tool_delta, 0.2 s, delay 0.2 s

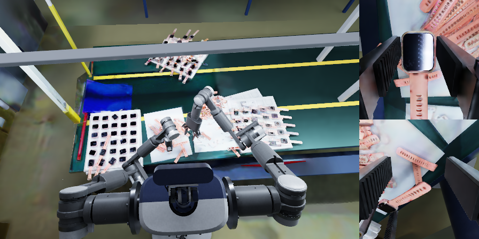R 58 1167 522, -10 99 -13, 77 0 -64, 54. L -72 1214 471, -1 100 0, -17 0 99, 36. Camera 1314, 0 88 48, 100 0 0

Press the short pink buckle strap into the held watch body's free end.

R566512515483493421502 L491503499497506559464
